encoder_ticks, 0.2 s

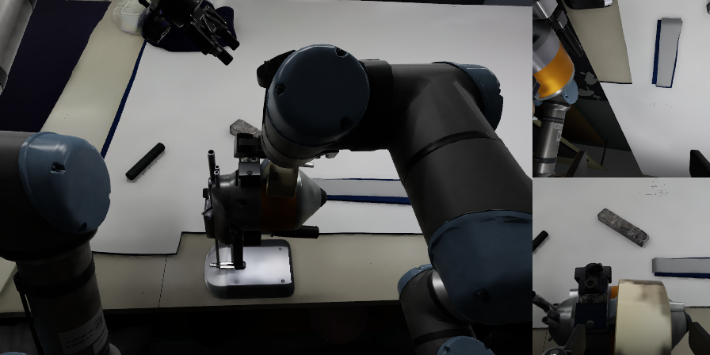R joints 1 -72 -89 -111 55 92, 283 -62 483, 58 -2 -81, -1 -100 1, 88. L joints -95 -114 -47 -124 41 -84, 566 21 494, -22 -73 -64, 97 -15 -17, 87. Camera -120 -1 896, 65 -6 -76, -4 -100 5
2056,1230,1035,790,2671,3090,88,973,754,1518,637,2520,1089,87

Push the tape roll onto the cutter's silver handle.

2127,1209,1156,640,2676,3177,88,973,754,1518,637,2520,1089,88
